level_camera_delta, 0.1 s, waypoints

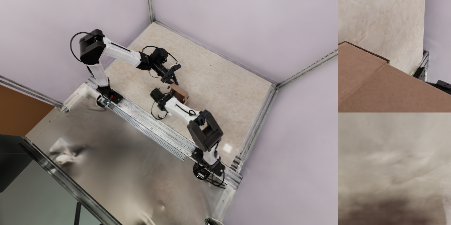R 11 783 298, 19 91 38, -79 -9 61, 65. L 44 681 395, 75 42 -51, 34 -91 -25, 0. Camera 819, 0 96 30, 100 0 0

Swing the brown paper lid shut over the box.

R500499500500501501501 L500502501500499500500
